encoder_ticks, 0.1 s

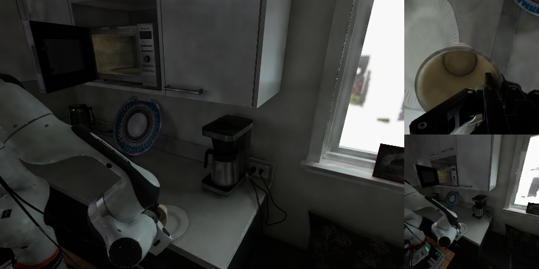R joints -41 -13 -37 -153 58 104 -52, 282 -257 161, 80 45 -39, 34 19 92, 10. Camera -237 -726 712, 82 44 -37, 47 -88 0
1583,1901,1630,304,2713,3236,1458,10

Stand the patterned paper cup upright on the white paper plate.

1581,1898,1630,300,2711,3239,1463,10
